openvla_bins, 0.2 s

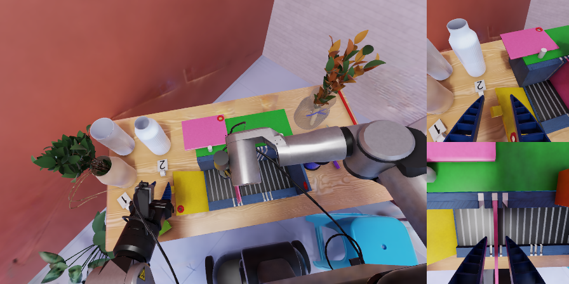R 79 111 753, 3 23 97, 99 -17 1, 29. L -167 142 651, 10 -55 83, 100 5 -8, 40. Camera 895, -5 -37 -93

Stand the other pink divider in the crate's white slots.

128 125 120 128 128 128 76 128 128 128 128 128 128 100
